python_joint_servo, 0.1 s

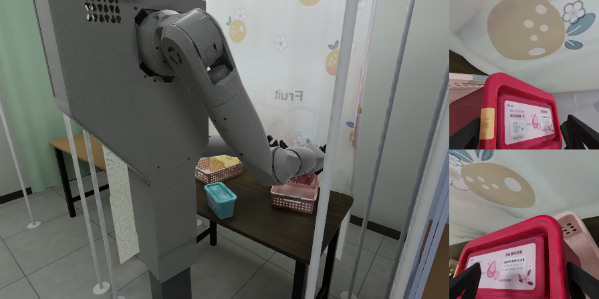R joints -28 -11 21 53 -49 -33 14, 781 -84 185, 63 58 -51, 19 -76 -62, 78. L joints 15 -2 -9 -67 63 21 -8, 750 46 199, 83 -38 -41, 17 -52 84, 78. Torso joints -116. Base. Head 0 62. Camera -375 -756 723, 62 71 -34, 76 -65 0
right.servo_j([-0.495, -0.185, 0.365, 0.919, -0.850, -0.573, 0.239])
right.gripper.move(0.078)
left.servo_j([0.269, -0.041, -0.149, -1.171, 1.107, 0.366, -0.145])
left.gripper.move(0.078)
torso.move(-0.116)
base.move(0.000, 0.000, 0.000)
head.move(0.000, 1.078)

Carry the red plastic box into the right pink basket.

right.servo_j([-0.518, -0.177, 0.389, 0.811, -0.834, -0.514, 0.303])
left.servo_j([0.288, -0.006, -0.207, -1.083, 1.147, 0.305, -0.086])
